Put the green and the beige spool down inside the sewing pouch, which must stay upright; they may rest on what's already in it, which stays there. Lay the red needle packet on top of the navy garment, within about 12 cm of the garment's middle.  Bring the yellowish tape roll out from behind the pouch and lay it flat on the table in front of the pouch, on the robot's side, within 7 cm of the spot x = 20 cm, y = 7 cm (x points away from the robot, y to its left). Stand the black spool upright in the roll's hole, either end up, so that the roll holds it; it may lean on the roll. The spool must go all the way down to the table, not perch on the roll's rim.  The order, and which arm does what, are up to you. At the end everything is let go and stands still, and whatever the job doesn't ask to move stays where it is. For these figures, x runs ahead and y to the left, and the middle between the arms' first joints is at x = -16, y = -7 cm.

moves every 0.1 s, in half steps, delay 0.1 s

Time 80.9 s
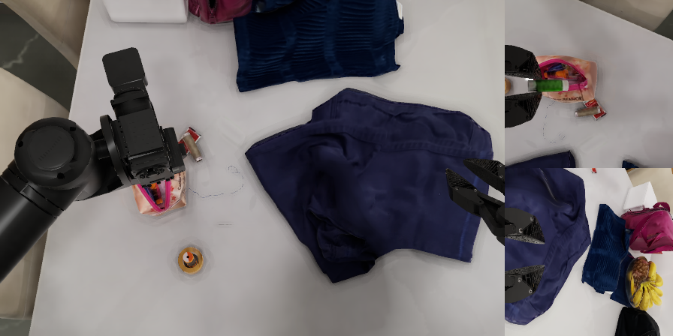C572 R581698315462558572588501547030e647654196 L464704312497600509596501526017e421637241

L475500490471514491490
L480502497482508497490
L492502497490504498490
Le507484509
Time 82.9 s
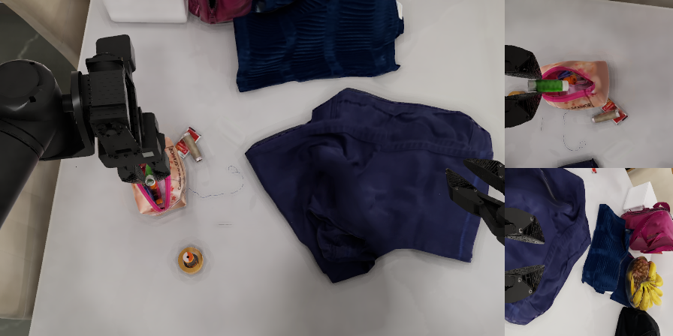C572 R581698315462558572588501547030e647654196 L460710312503600494599498515017e430631250

L498540514e531498521
L490528513
L497512508
L502504502
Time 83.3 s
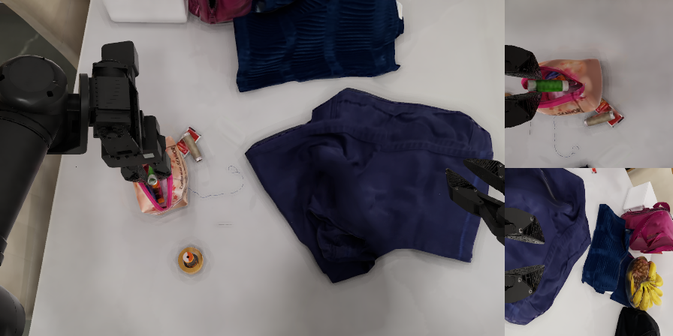C572 R581698315462558572588501547030e647654196 L460717315504600494599497514017e435632253

hold
hold
hold
hold
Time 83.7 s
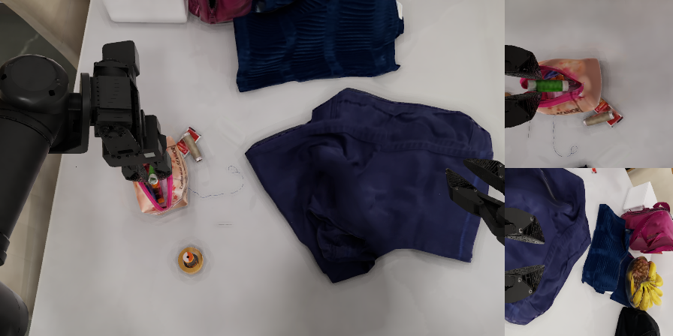C572 R581698315462558572588501547030e647654196 L460717315504600494599497514017e435632253

L500502498500500500514
L500500498500500500507
L498500500500500500505
hold
L500478500
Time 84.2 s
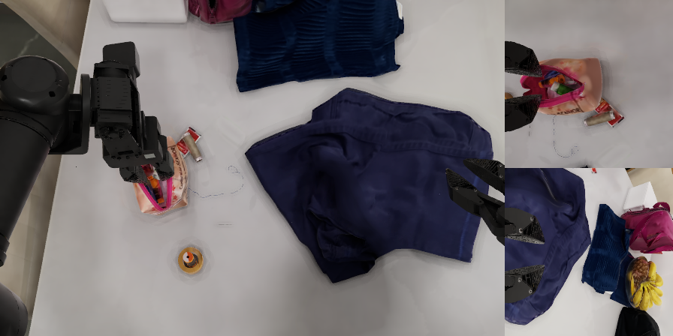C572 R581698315462558572588501547030e647654196 L460717314504600494599497514023e434631253

L503456496
L500442500504498503500
L500440502505496505500
L511464508514492514500e465462480
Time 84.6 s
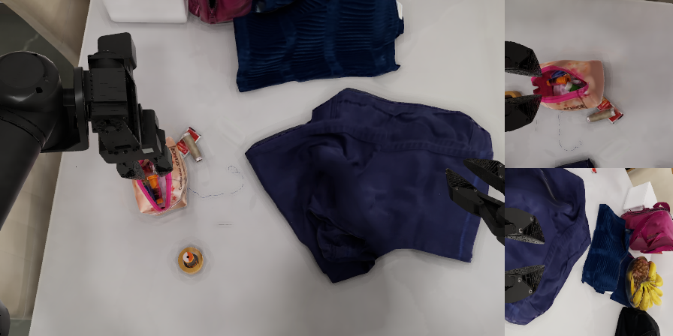C572 R581698315462558572588501547030e647654196 L460707314503600495599498516023e430628251

L518490517523488524500e467468481
L528508516531486535500
L533516521536480542500
L555530525536480542500
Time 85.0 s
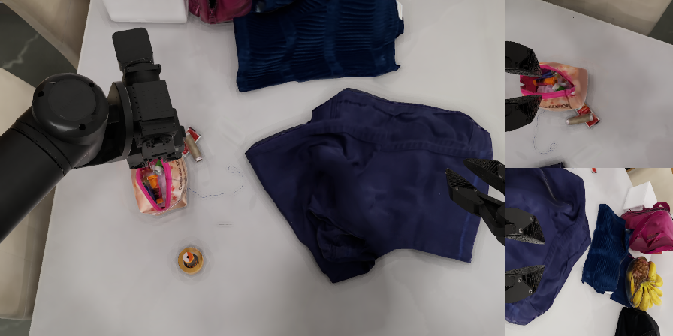C572 R581698315462558572588501547030e647654196 L463707320477596516593517533023e430626250

L566546529536480544500e583524549
L576566534527486537500e616530559
L573574540519492531500
L549560534511494520500
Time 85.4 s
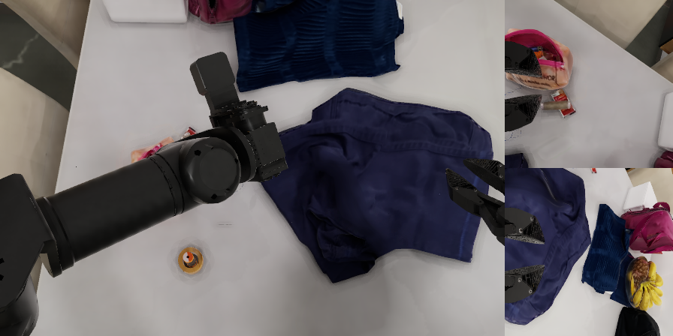C572 R581698315462558572588501547030e647654196 L476717329450581532581531549023e445631257

L535546520502498510500
L512520514
L503506505
hold
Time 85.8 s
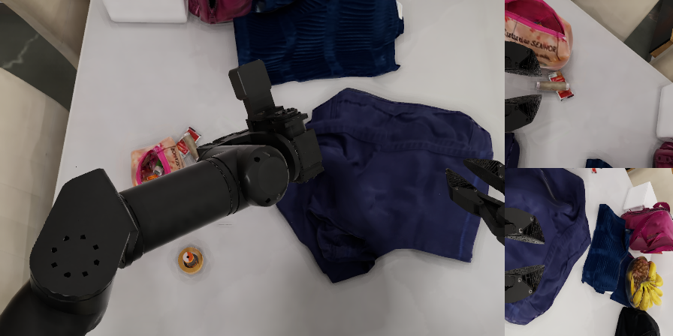C572 R581698315462558572588501547030e647654196 L481723332446578532579534550023e457637260

hold
hold
L490516498500500500506
L482532499500502500506
L474546498500502502505
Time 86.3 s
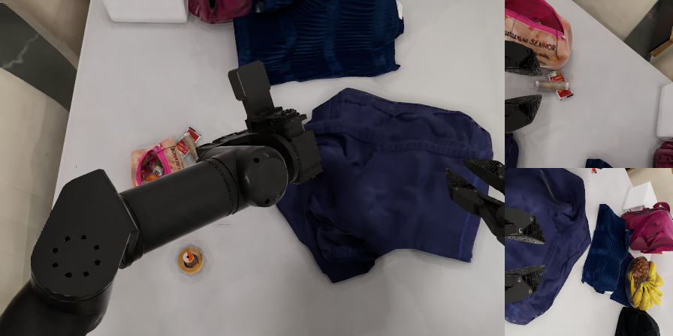C572 R581698315462558572588501547030e647654196 L480726332447578533580534550027e457638260

L472550498
L480542499
L486532500
L491524503
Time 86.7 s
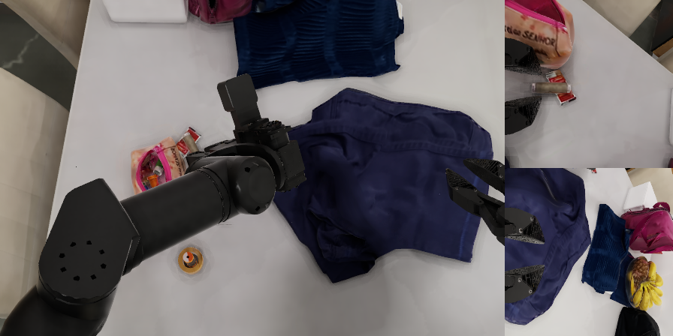C572 R581698315462558572588501547030e647654196 L475734332446578533580534550028e457641259

L493524503
L498516502
L500506500
hold
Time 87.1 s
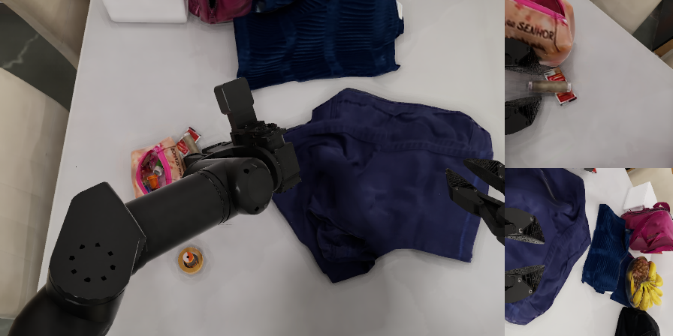C572 R581698315462558572588501547030e647654196 L475737333446578533580535550028e458643258

hold
hold
L502500498500502500471
L502500498500502500471
L500500500500500500479
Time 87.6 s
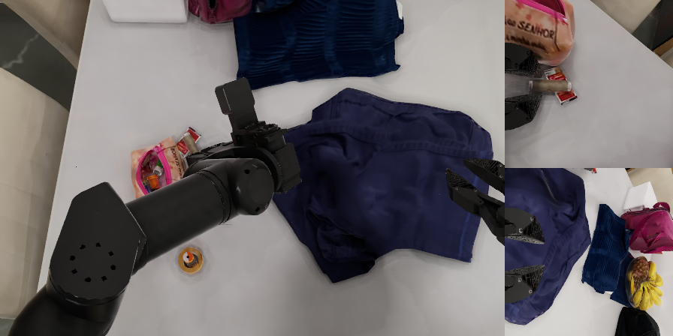C572 R581698315462558572588501547030e647654196 L475737333446578533580535549017e458643258

L498500502500500500484
L498500500500500500484
L500500500500500498484
L508482501
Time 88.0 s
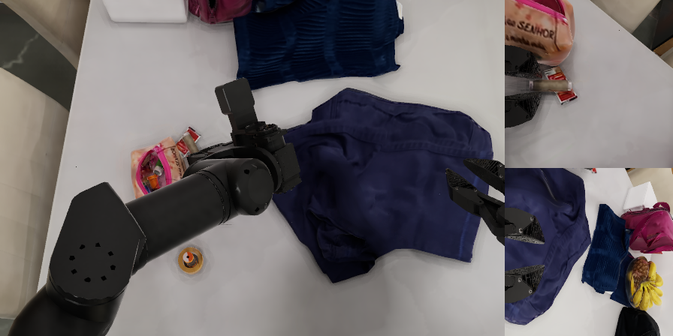C572 R581698315462558572588501547030e647654196 L475737333446578533580534549017e457642258

L514464504
L514430504
L507408497
L496406489500502498490
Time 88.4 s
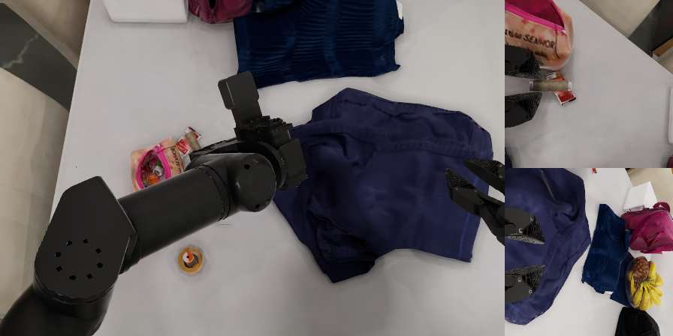C572 R581698315462558572588501547030e647654196 L476726331446578532580535549017e453637259

L487414482499502496490
L471424463487506480490
L465428450479510466490
L451434448474512458490e387420446
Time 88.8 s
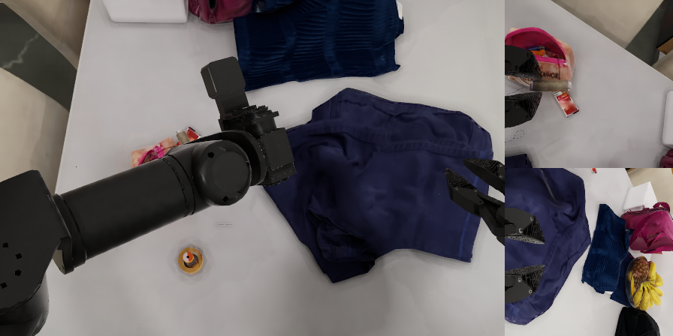C572 R581698315462558572588501547030e647654196 L472712323458587526586529542017e438627255

L456446447469514451490e404430442
L449454454472512457490
L454464460474510459490
L468476471482506471490
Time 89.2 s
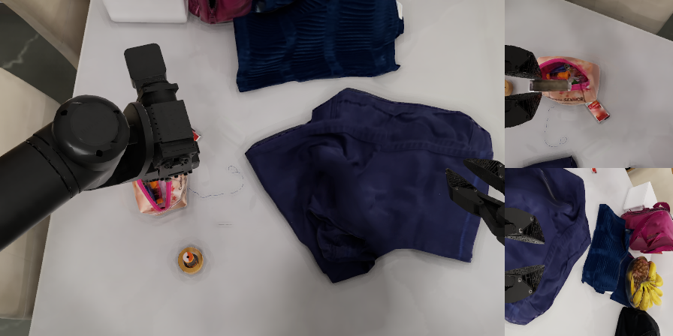C572 R581698315462558572588501547030e647654196 L466704310493600506596505526017e423618246

L472482487491502482490
L491490495495502491490
L493494503
L499496504
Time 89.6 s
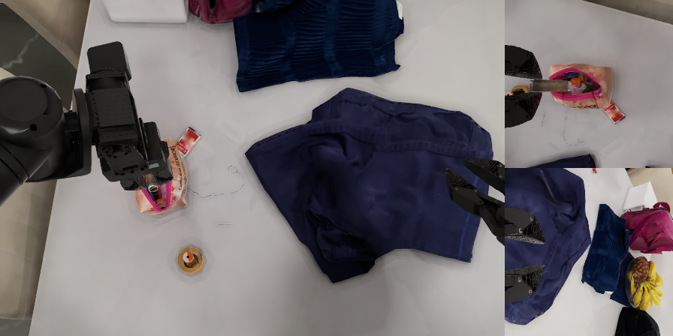C572 R581698315462558572588501547030e647654196 L462703308501600501597499525017e420618243

L501496504
L501496504
L502496502
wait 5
L497514508495496493490
L496528514492490489490
L491548521488484486490
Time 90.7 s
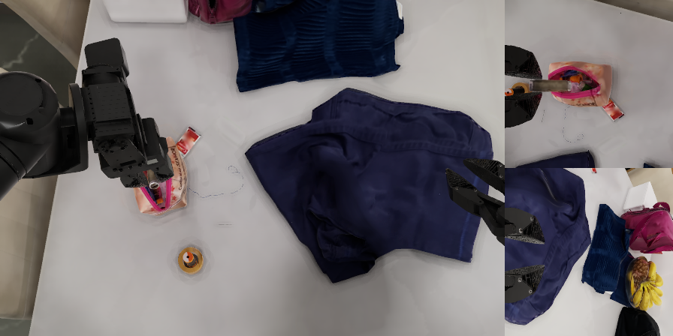C572 R581698315462558572588501547030e647654196 L462704310505600499596495529017e422619245

L495558521485482481490
L491552519488486486490
L492544513491490491490e534554517
L496534510495494495490e527548510
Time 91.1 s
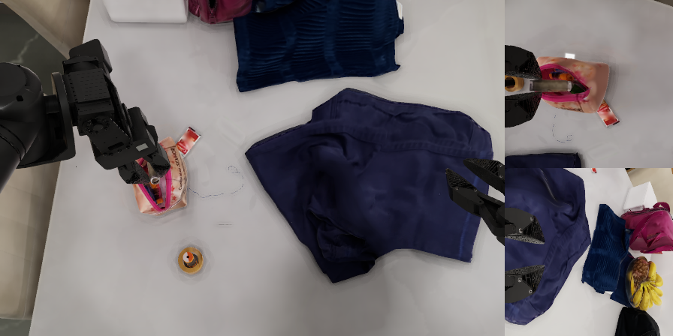C572 R581698315462558572588501547030e647654196 L460713314515599493592489537017e428626249

L503530509
L503516505
L502508500
L503504496
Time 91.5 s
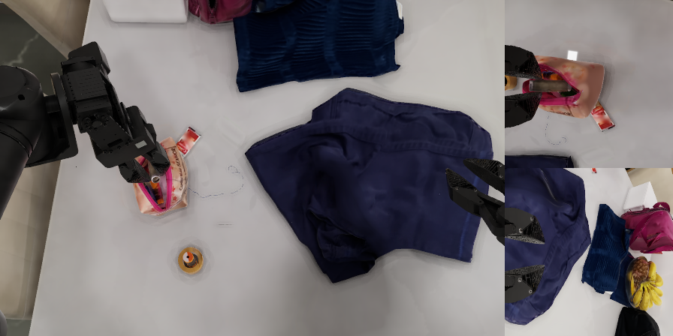C572 R581698315462558572588501547030e647654196 L460716315517598492591488539017e431631251

L503504496
L503504496
L500504498
L500504498
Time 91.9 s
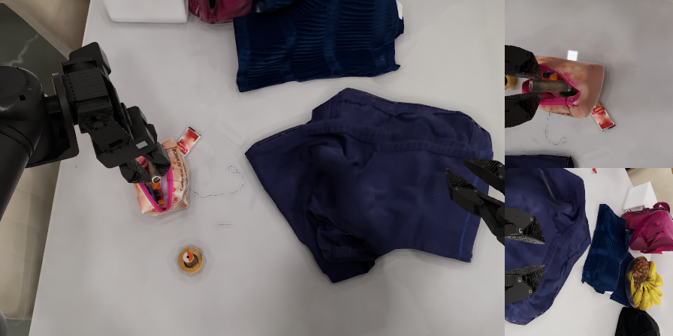C572 R581698315462558572588501547030e647654196 L461716315517598492591488539017e431631251

hold
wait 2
L500500500500502500514
L500500500500502500508
L500500500500500500506
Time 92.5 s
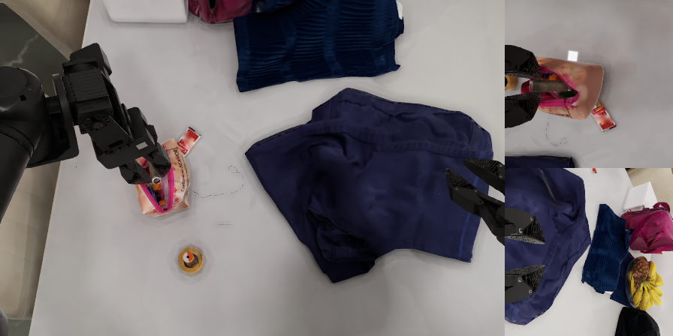C572 R581698315462558572588501547030e647654196 L461716315517598492592488538023e432631251

hold
L498480498e485506490
L498458498e478498484
L509444505504500499500
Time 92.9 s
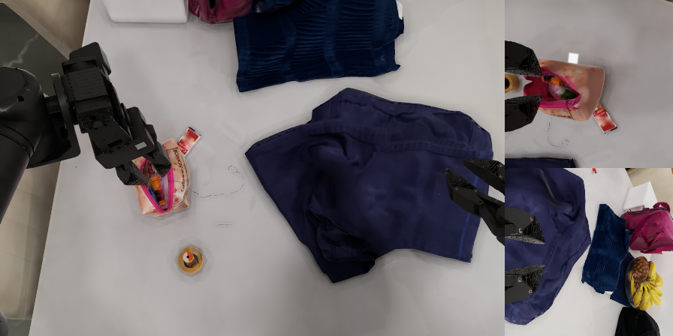C572 R581698315462558572588501547030e647654196 L460713314516598491591489539024e430631250

L509440509508502501500
L515466535519508507500
L521494558529512511500
L532512566533524509500
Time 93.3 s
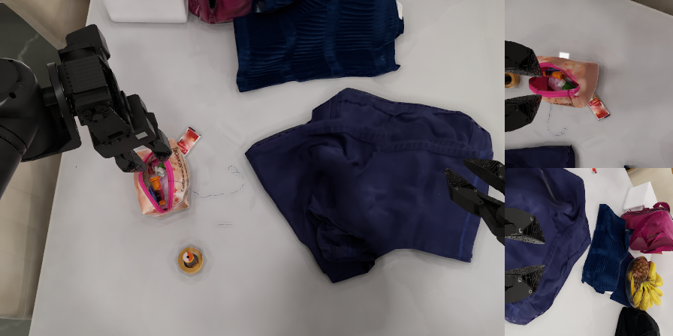C572 R581698315462558572588501547030e647654196 L462708321511599502594489534024e428628249

L534518570535534509500
L533518564533546507500
L533518558530556505500
L524516552527558506500e528500516
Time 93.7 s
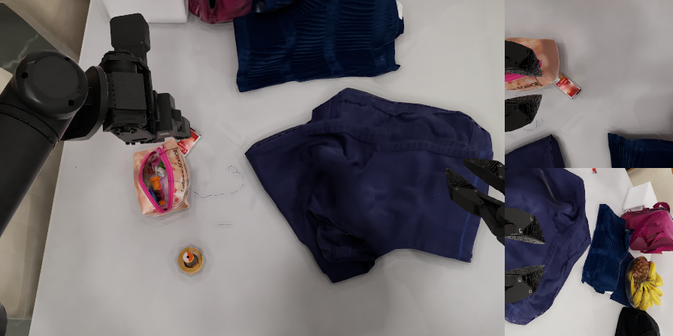C572 R581698315462558572588501547030e647654196 L468713334510597524599490498024e433628252

L524510552525560506500e519498511
L530510543522558501500
L525510534520554503500
L512506524516540504500
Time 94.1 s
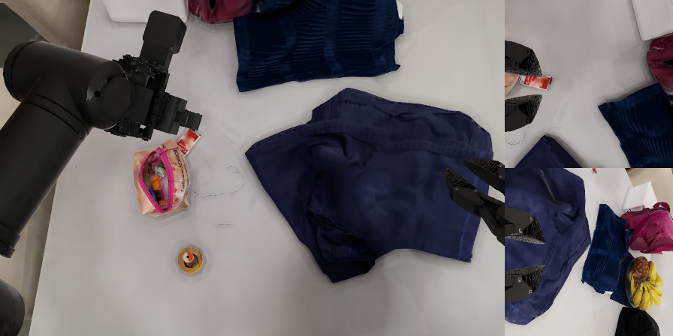C572 R581698315462558572588501547030e647654196 L473715344520592535590496457024e436628254

L504506515509526505500
L501502508504512503500
hold
L499496504
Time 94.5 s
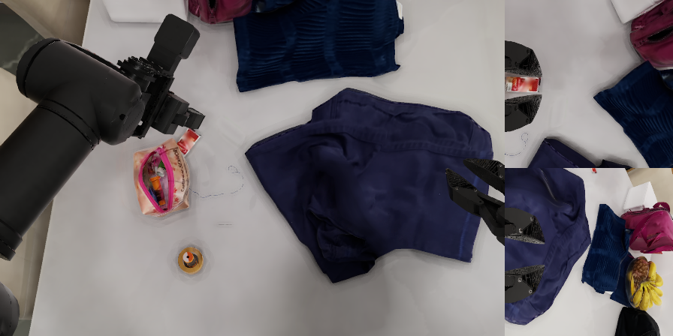C572 R581698315462558572588501547030e647654196 L474717346523591535585500447024e435627254

L497496504
L497496504
hold
hold
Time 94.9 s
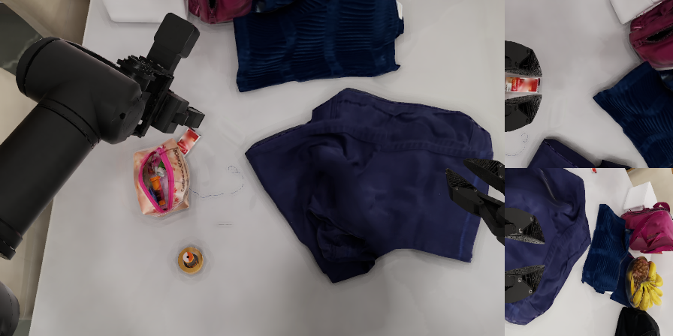C572 R581698315462558572588501547030e647654196 L474716346523591536585500447024e436627254

hold
hold
L499516496495500503518
L495534491491500507518
L493562483484500510514
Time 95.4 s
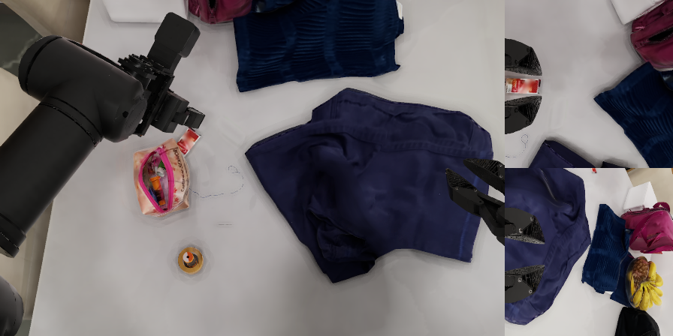C572 R581698315462558572588501547030e647654196 L473718346521592533584500447036e440628256

L489582478478500513506
L491582478482500511500
L494568485491498509500
L492552489495498503500
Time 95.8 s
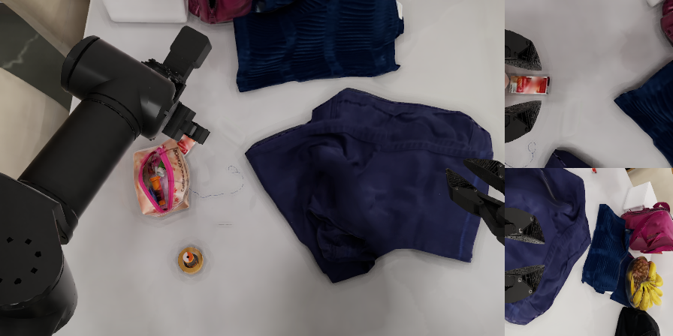C572 R581698315462558572588501547030e647654196 L472732343514596523585501447041e450632259

L496542489
L499530494
L499524494
L503514496
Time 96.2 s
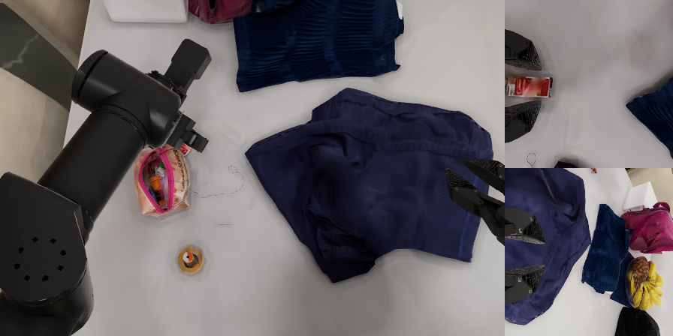C572 R581698315462558572588501547030e647654196 L471738342514596523585501447041e453635259

L501508496
L501504496
L501504496
L501504496
L501504496
L501504496
L500504498
L500504498
L500504498
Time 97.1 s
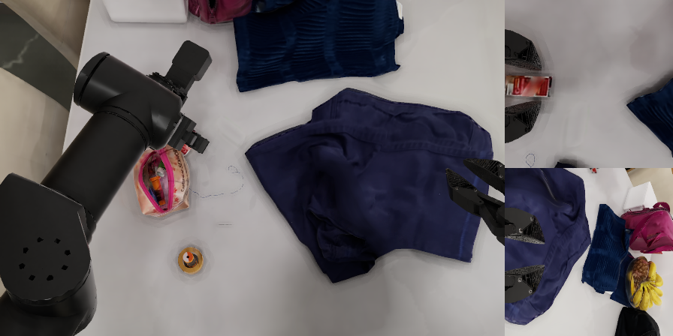C572 R581698315462558572588501547030e647654196 L471739342514596523585500447042e453636259

L500504498
L501504496
L501504496
L500504498498500500494
L500504498498500500494
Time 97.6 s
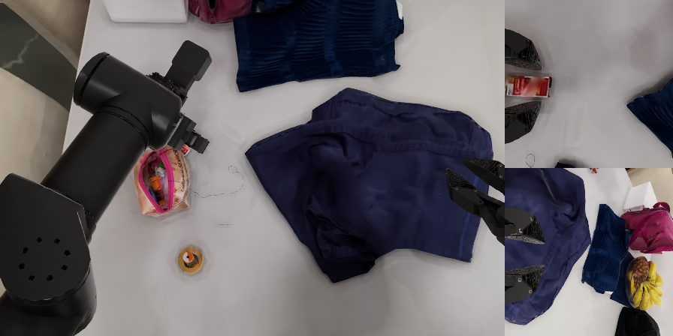C572 R581698315462558572588501547030e647654196 L471739342514596522585500447041e453636259

L500504498500500502488
L501504496500500502488
L499504496500502500488
L496502497500502500488
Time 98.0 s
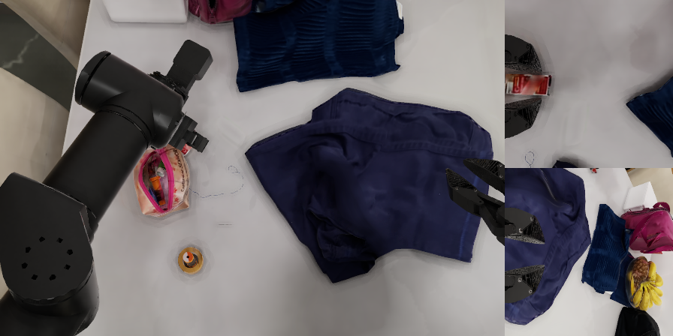C572 R581698315462558572588501547030e647654196 L472738342515596522585499447030e453635260

L494502497500500502488
L494496497500500502488e508504501
L494496497500500502494
L498498500500498500494e510502502
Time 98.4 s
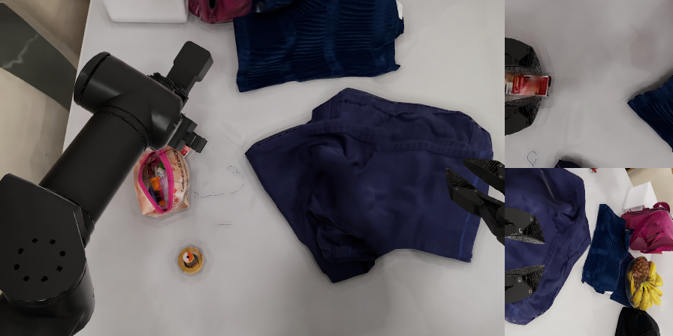C572 R581698315462558572588501547030e647654196 L471738341514596522584500446029e452635259

L503484507500498500494e502490502
L504470511500500500504e501484504
L510446524507500497500
L513430534511500494500
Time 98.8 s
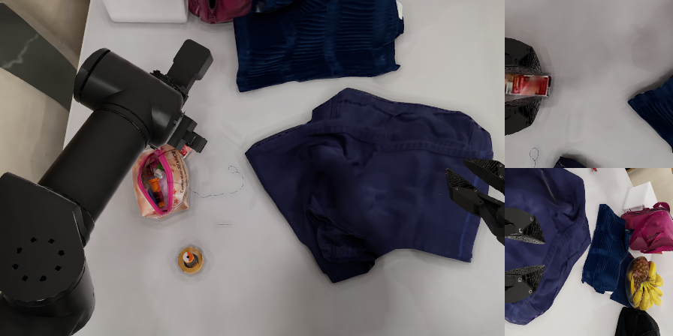C572 R581698315462558572588501547030e647654196 L472735342514596523585500447029e451634259

L511438530511500494500
L508452524509500495500
L506472511
L501482508
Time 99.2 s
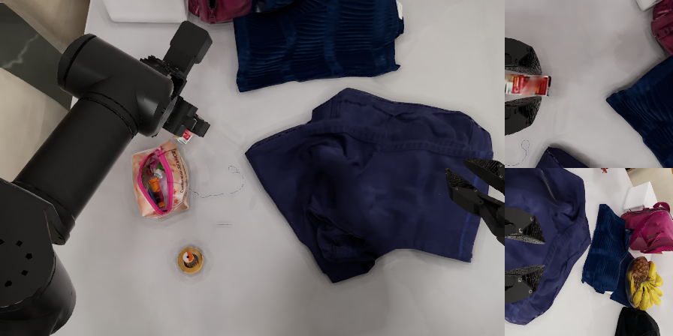C572 R581698315462558572588501547030e647654196 L474726346518595527585500447029e448630259

L499490506
L499490506
L499490506
L499490506
L501494504
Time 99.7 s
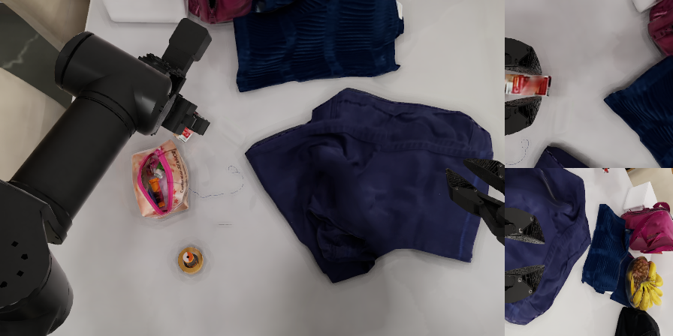C572 R581698315462558572588501547030e647654196 L474726346518594528585500447029e448630259

L502496502
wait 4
L519496493500500498500
L540492488501502496500
L579484474500504490500
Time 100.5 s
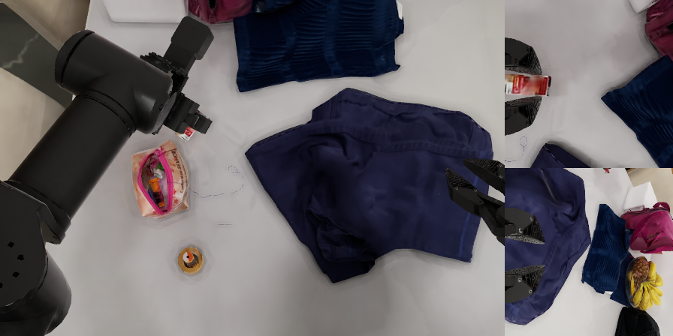C572 R581698315462558572588501547030e647654196 L478724346519594528585499447029e447630259

L605480464498502486500
L624478457499504482500
L630476456501504482500e497538491
L631476452501504482500e507546493
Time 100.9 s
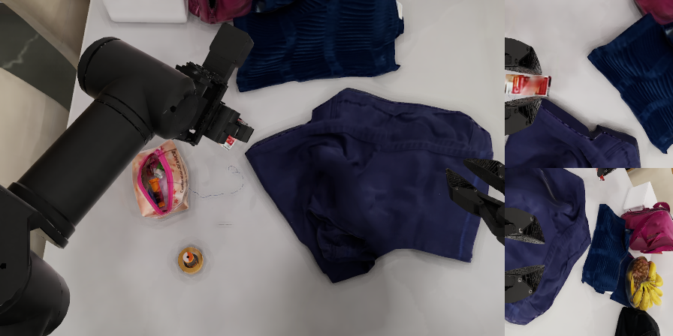C572 R581698315462558572588501547030e647654196 L500719338528592528583492445029e446632258

L641472451499504480500
L639472453499504482500
L637474455501504482500
L633476454501504482500
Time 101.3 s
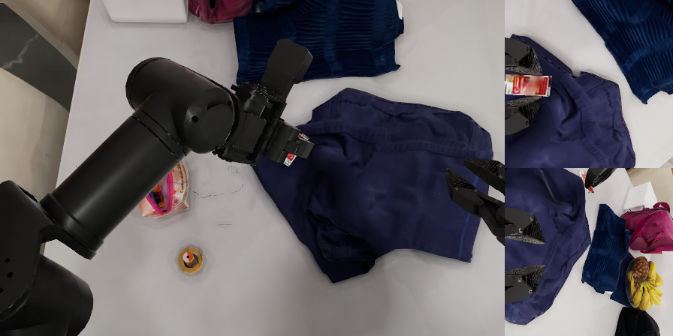C572 R581698315462558572588501547030e647654196 L527713329540587528581481444029e450639257

L629478451499504482500
L603496461500504486500
L578516470500504490500
L537542484
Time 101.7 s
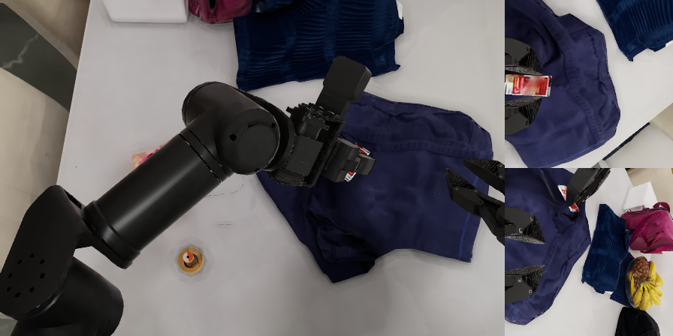C572 R581698315462558572588501547030e647654196 L548711322549582528577473442029e456645257

L514558490
L499554496
L501540494
L503520496
